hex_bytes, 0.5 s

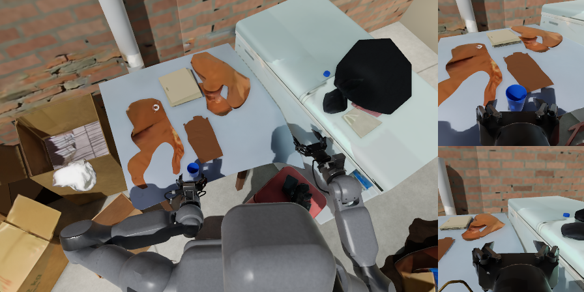R 356 974 548, -29 29 91, 95 -1 31, 88. L -110 1096 412, -6 61 79, 100 0 7, 82. Camera 1175, 1 89 45, 100 -1 0

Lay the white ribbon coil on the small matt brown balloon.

8008008008008008000009FD68398A8527307AE203
